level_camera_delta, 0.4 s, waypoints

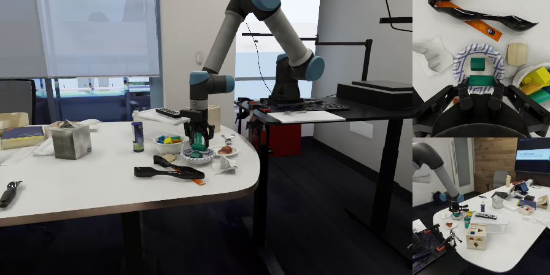R -33 409 1267, -1 100 0, -89 -1 46, 57. Camera 478, 0 29 96, 100 1 0

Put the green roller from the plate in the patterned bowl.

R504502496500499500460
